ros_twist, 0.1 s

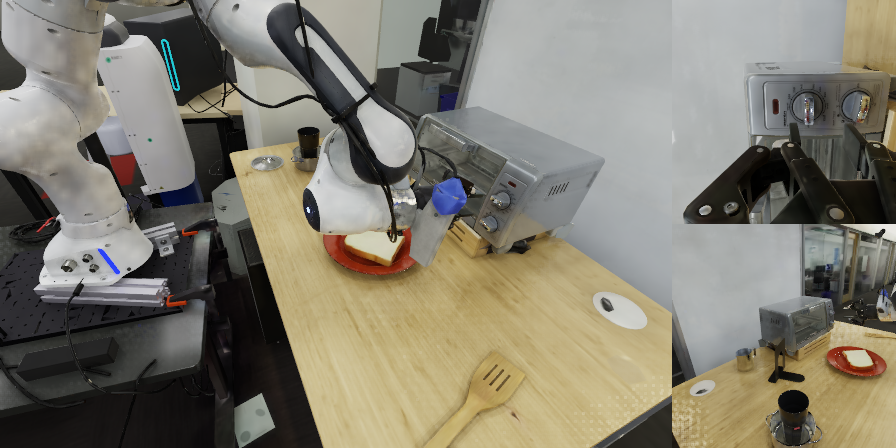R 749 -234 189, 97 11 -21, -20 -2 -98, 41. Camera 351 -667 550, 20 76 -62, 97 -26 0

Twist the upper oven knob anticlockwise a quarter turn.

twist: {linear: {x: 0.158, y: 0.021, z: -0.020}, angular: {x: -0.04, y: -0.02, z: 0.01}}
gripper: {position: 0.034}
